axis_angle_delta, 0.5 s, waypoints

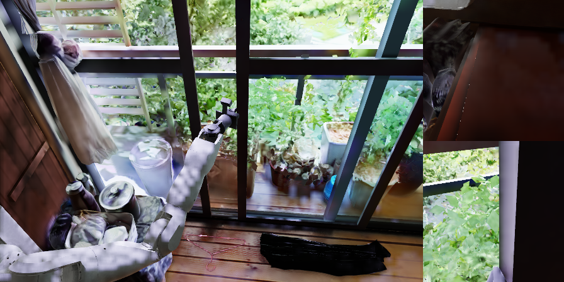R 827 -670 898, 92 -39 -8, -40 -92 -1, 0. L 196 319 845, -2 1 -100, -5 100 1, 89. Camera -262 -742 1707, 73 13 -67, 12 -99 -7

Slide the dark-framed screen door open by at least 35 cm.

right position: -1.0 -9.5 2.8; rotation: -0.14 -0.11 -0.98 6.9
left gripper: 8.9
